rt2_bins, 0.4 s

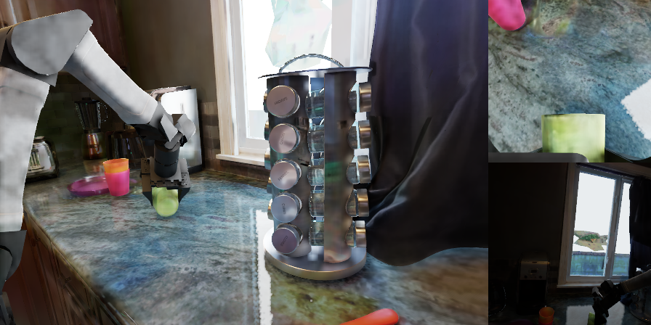R 381 202 40, 22 63 -74, 90 -43 -9, 65. Camera 37 -434 301, 70 67 -23, 68 -73 -5

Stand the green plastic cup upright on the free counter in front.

0 129 129 118 129 126 127 66
